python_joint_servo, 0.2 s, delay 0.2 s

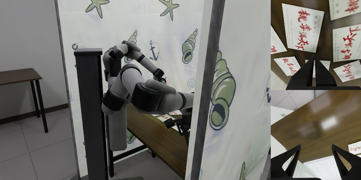R joints -60 83 -60 -127 -30 -52 -67, 342 -214 80, -2 -1 -100, 2 100 -1, 89. L joints -97 61 -111 -101 31 23 -42, 405 283 26, 7 -7 -100, -99 -15 -6, 3. Torso joints 467. Base. Camera -22 -947 616, 15 93 -34, 99 -16 0
right.servo_j([-1.043, 1.450, -1.052, -2.219, -0.515, -0.910, -1.176])
right.gripper.move(0.089)
left.servo_j([-1.695, 1.072, -1.945, -1.754, 0.541, 0.394, -0.729])
left.gripper.move(0.003)
torso.move(0.467)
base.move(0.000, 0.000, 0.000)

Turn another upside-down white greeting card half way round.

left.servo_j([-1.672, 1.065, -1.948, -1.754, 0.541, 0.394, -0.704])
left.gripper.move(0.002)
base.move(0.000, 0.000, 0.001)
